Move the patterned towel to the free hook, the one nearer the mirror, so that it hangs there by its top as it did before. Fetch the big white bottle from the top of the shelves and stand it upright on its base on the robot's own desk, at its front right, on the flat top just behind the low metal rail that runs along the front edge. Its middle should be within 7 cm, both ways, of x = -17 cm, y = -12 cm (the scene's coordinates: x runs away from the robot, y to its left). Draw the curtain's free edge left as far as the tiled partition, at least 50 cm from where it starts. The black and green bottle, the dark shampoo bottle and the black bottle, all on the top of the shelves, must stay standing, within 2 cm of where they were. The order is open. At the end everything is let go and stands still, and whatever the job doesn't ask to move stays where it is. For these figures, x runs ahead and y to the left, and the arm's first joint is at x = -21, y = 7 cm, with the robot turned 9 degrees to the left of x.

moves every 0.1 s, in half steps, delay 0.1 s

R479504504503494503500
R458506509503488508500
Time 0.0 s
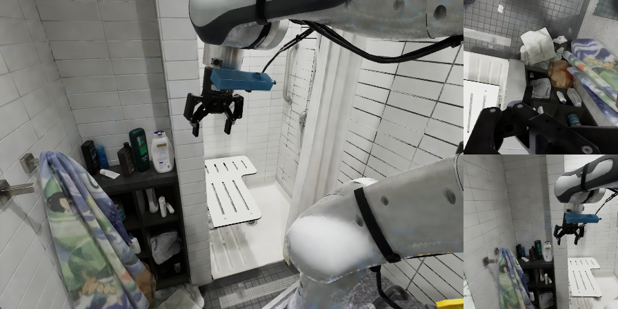C527 R485560390483599502414486451085e572502296

R413514517509474514500
R375520523511464522500
R345526527513456527500
R331530530513452527500
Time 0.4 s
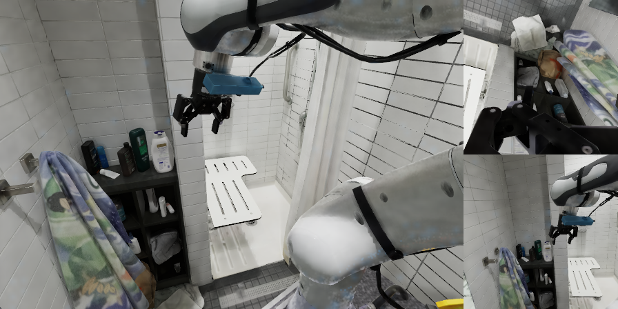C527 R474561393476597505422484440085e571500301

R326530532514452529500
R325528534514450529500
R326520536514450529500
R326514538512450529500
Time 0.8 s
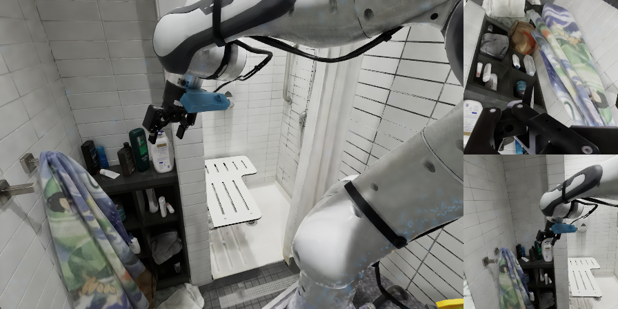C527 R450567397461592506442481421085e564495313

R324512542514452529500
R321512545514452529500
R318514546516452530500
R317514548517452528500
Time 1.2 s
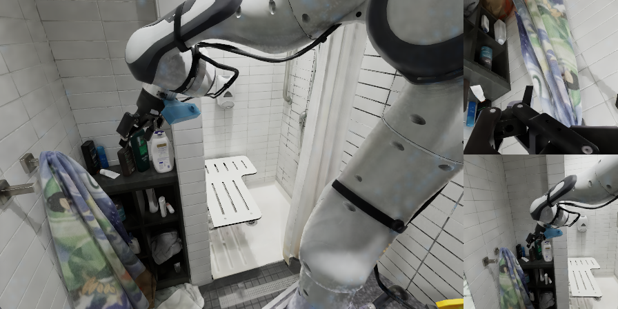C527 R426571401447585501468481407085e551493327

R315514549517452528500
R315514549518452531500
R312514550518452531500
R314514551518452531500
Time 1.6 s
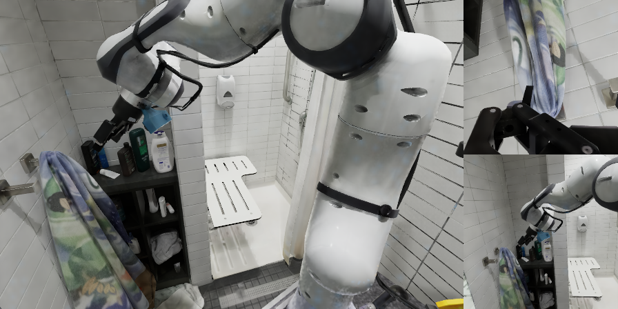C527 R401575406436576493495486401085e532495339

R327512545517456528500
R340506540513460527500
R372500531510468523500
R399492527505474519500
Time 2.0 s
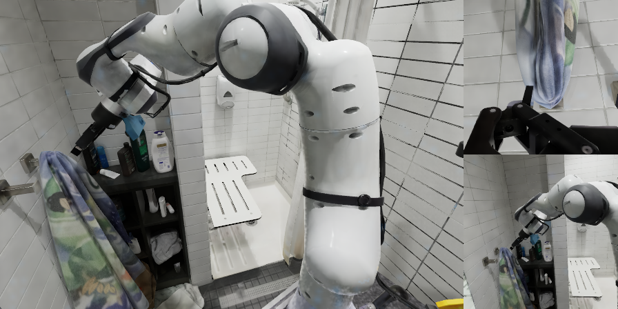C527 R379579411430569484518496402085e514503349

R434484521503484514500
R460478514500490511500
R476476507499494508500
R484476502497496507500
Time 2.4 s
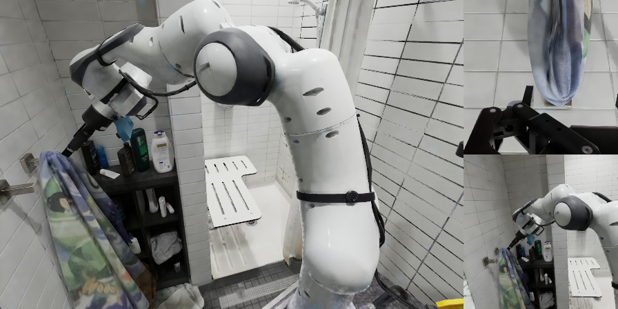C527 R370581414428567481525500403085e506509354

R488478502497498507500
R490482503497498507500
R492486503498498506500
R495492502
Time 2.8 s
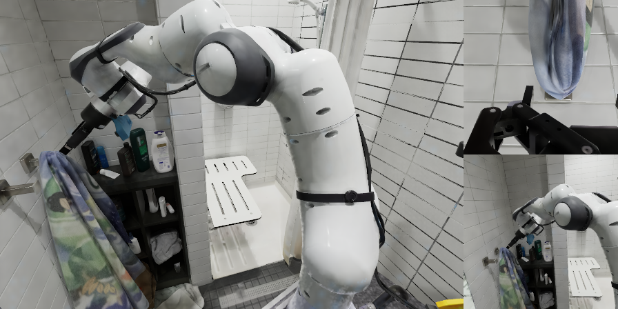C527 R369579414427565480526500404085e506510354

R495498502
R496502500
R496504499
hold
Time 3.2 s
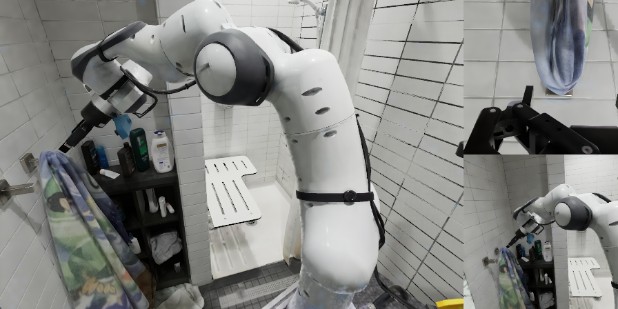C527 R369578414426564479527500404085e506510355

hold
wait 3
R486508497
R473518493
R451532489
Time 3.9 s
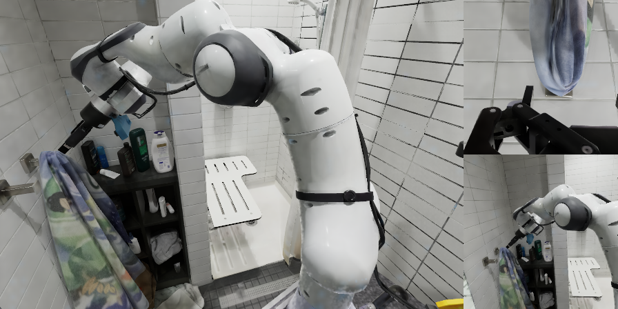C527 R368578414426564479527499404085e505510355

R434542487
R427548488
R425548488
R433542490
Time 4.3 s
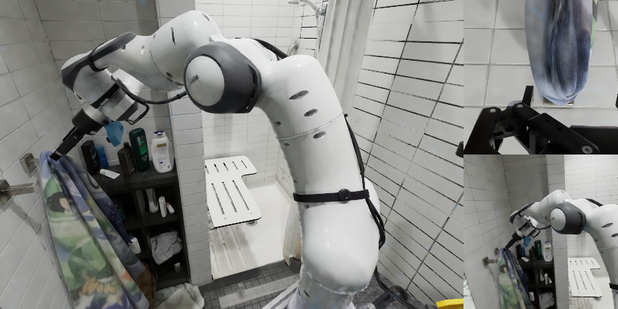C527 R361584411427564478529500404085e501515357

R441536492
R452528496
R458522496
R470512499
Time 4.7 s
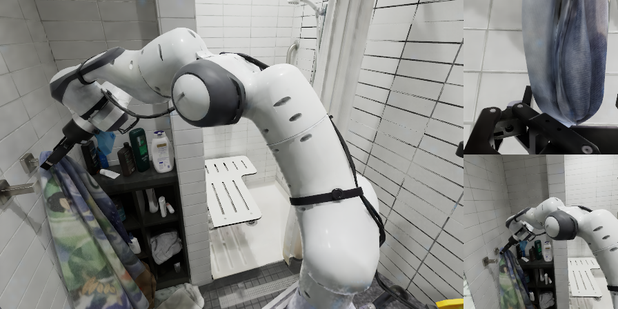C527 R353590409426564478529500404085e495520358

R481506499
R487500499
R492498499
R494498500
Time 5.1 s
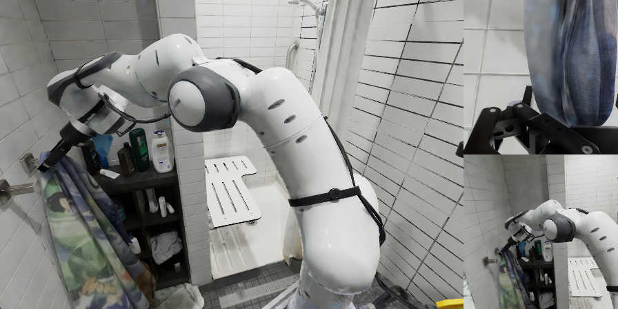C527 R351591409426564478529500404085e493523359

R494500500
R494500498
R496502499
hold
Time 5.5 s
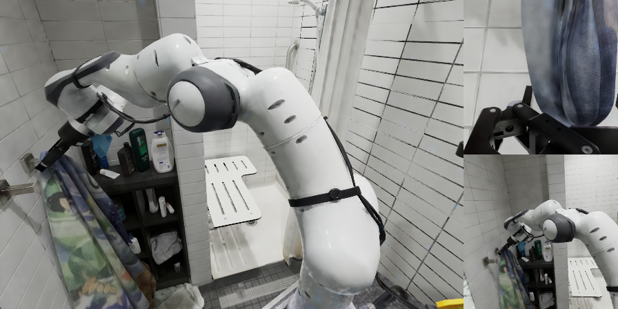C527 R350591409426563479527499404085e493523359

R503504503
R504504506
R504504506
R503502503
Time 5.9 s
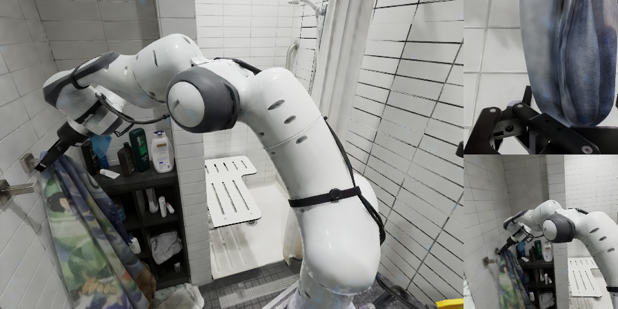C527 R350591409426564479526499404085e493523358

hold
hold
hold
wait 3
R501500498500500500460
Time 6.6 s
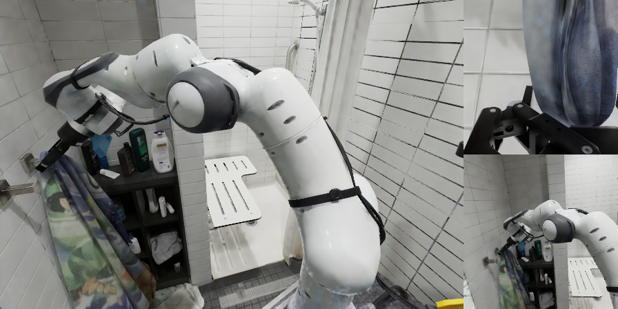C527 R350591409426564480526500404085e493523358

R501500498500500500460
R501500498500500500460
R501500498500500500460
R501500498500500500460
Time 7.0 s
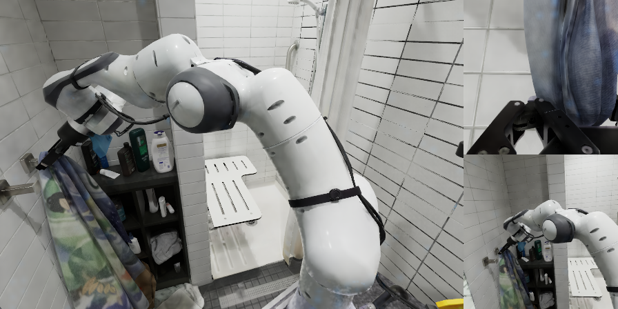C527 R350591409426564480526500404052e493523358

R501500498500498500460
R501500498500498500460
R501500498500498500460
hold
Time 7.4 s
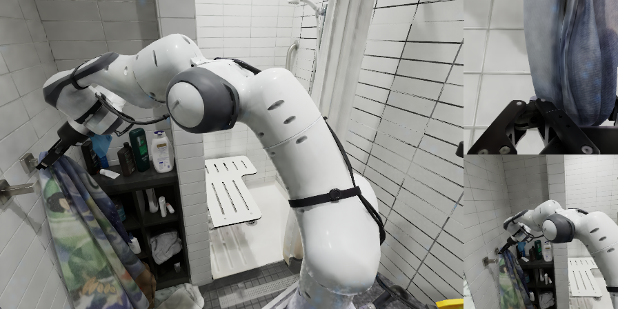C527 R350591409426564480527500404051e493523358

hold
hold
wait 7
R500488500
R500474500
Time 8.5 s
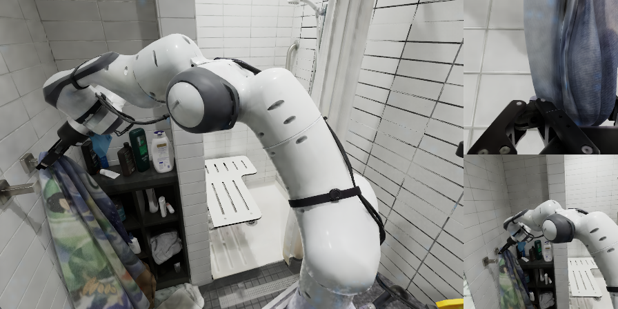C527 R350591409427565479527500404051e493523358

R513460505
R525446508
R552448514
R578452520
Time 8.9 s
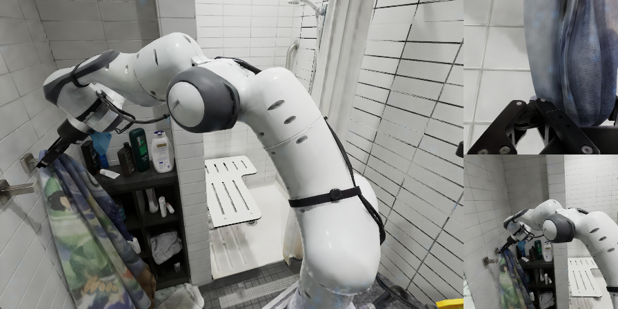C527 R351589410427565479528501404051e494522358

R602462515
R619470509
R613474476
R598474442
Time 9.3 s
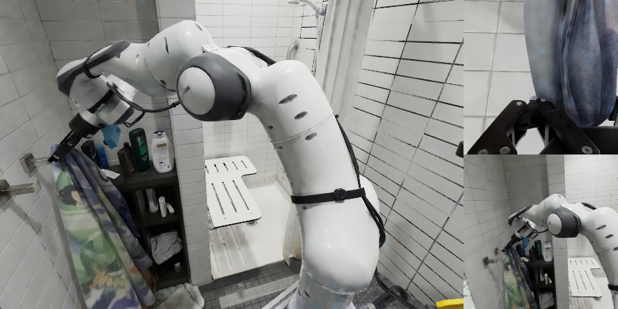C527 R360586413428566478529500404051e499517358

R572476434499504504490
R556478414498506506490
R548480405498506506490
R541484419500506504490
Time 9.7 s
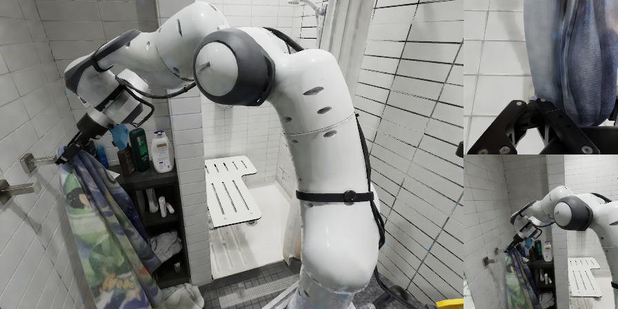C527 R368585405428566477529499404051e506509354

R543484414500506504490
R546484411500506504490
R545482425500506504490
R548482418500506504490
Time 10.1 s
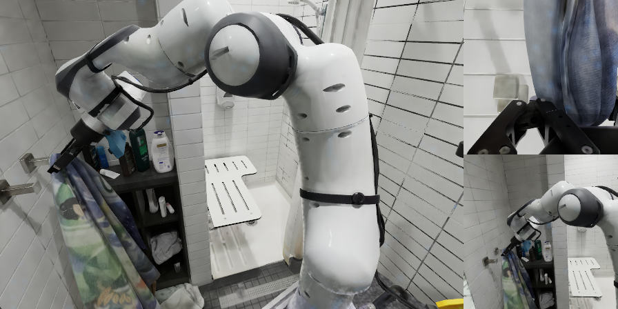C527 R371586393428566477530499405051e510505349

R547482413500508504490
R544482427502508505490
R524484434502506505490
R505484444502506505490
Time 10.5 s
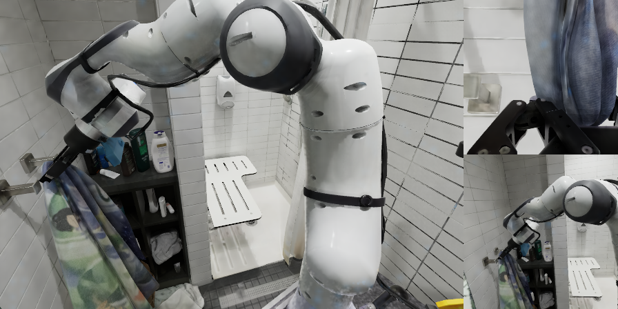C527 R373585382428566477529498404051e514502344

R485484457500506504490
R471486469500508504490
R461486480499508504490
R448488486499510504490
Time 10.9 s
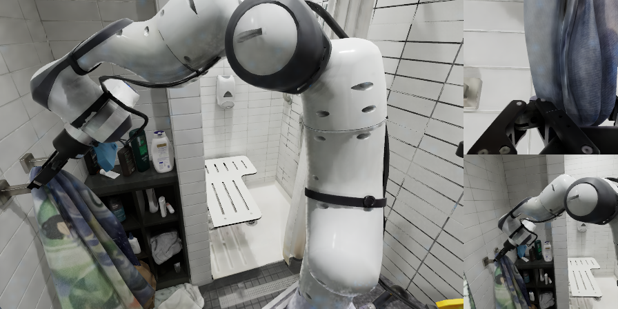C527 R371585375428565477531500405051e514501342

R439492491499508502490
R435498489499508502490
R448510495499508502490
R462520498499508502490
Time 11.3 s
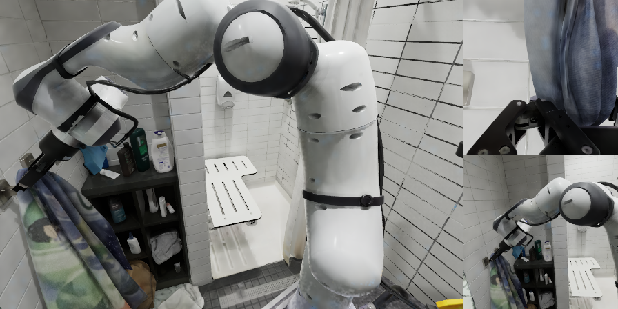C527 R364585373428565477530499405051e510504343

R477514504499508502490
R487512506501508503490
R491506505501508503490
R492504503500506504490
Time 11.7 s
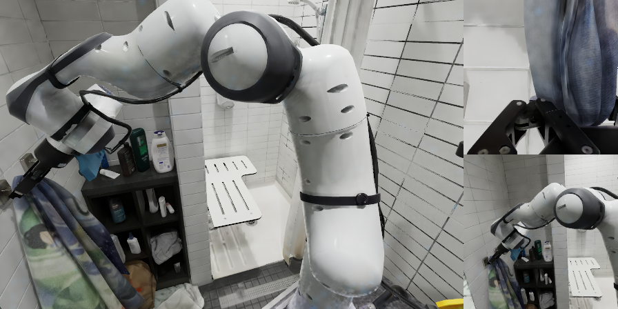C527 R361590372428566477529499404051e506506344

R492500503500506504490
R492502503500506504490
R494506504500506504490
R494510504500506504490
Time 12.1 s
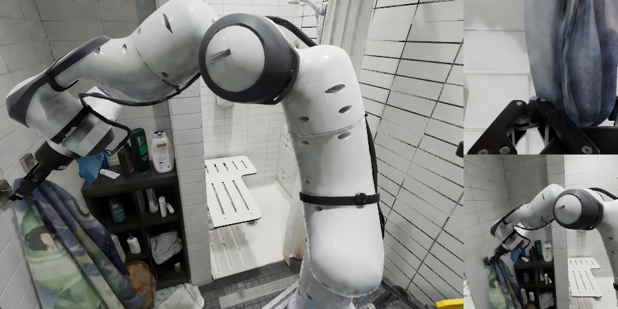C527 R361591372429566477529499404051e506507344

R494510504500506504490
R494510504500506504490
R496508505500506504490
R497510503500506504490
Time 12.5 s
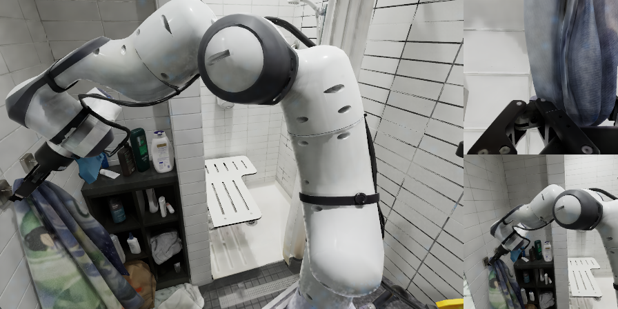C527 R361591372428566477529499404051e505507344

R497510503500506504490
R497510503500506504490
R499508502
R502510501
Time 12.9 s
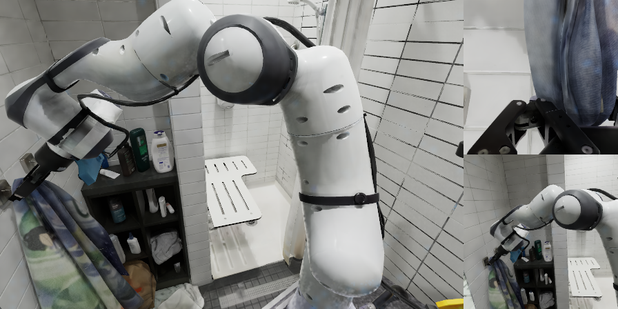C527 R360591373427565479527500404051e505507344

R504510501
R504510501
R504510501
R504510501
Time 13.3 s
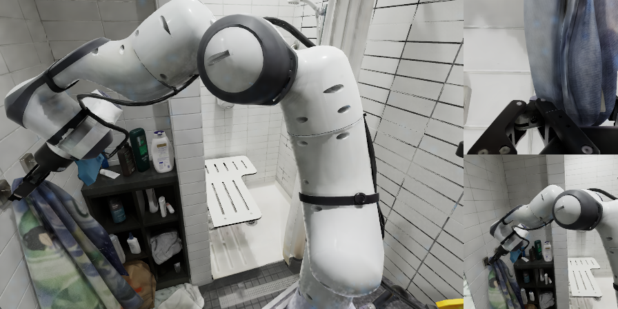C527 R360591373426564479527500404051e505507344

R504510500
R504510500
R504510500500500500535
R504510500501500498535
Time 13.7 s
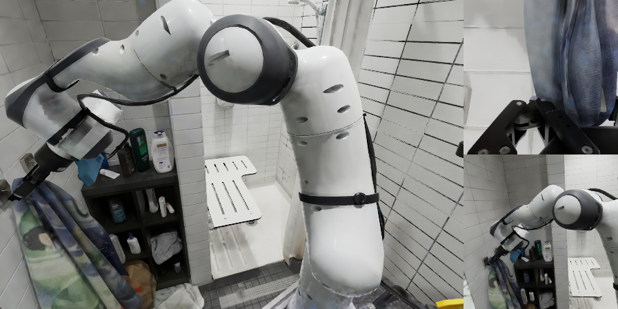C527 R360591373426564479527500404051e505507344

R504510500501500498535
R504510501501500498526
R504500501500500500514
R503492503
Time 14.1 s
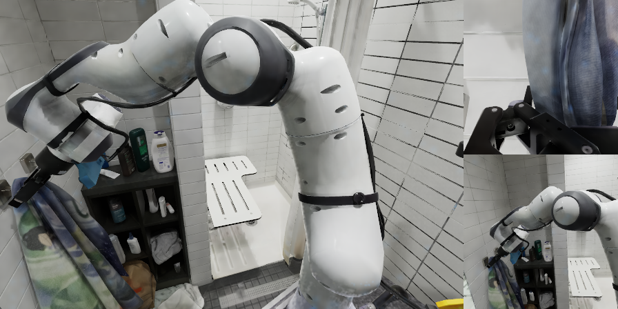C527 R360594372427565479527499404084e504508345

R504486501
R502486501
R503488499
R503488497
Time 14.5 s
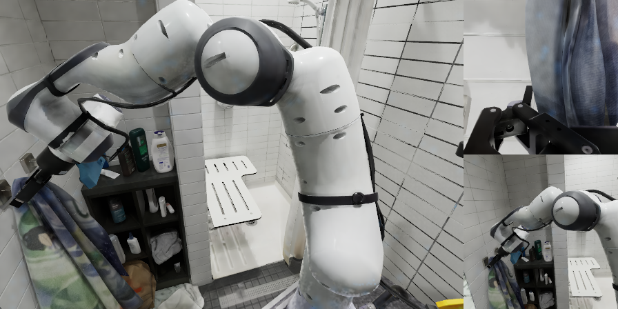C527 R360594373427565479527500404085e504508345

R503490497
R503494497
R505498498
R505502498
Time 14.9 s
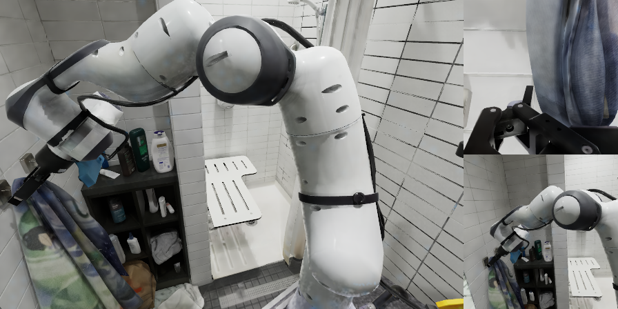C527 R360592373426564479527500404085e505507345

R505504498
R521490502
R538476507
R561456514
R580440517498502499500
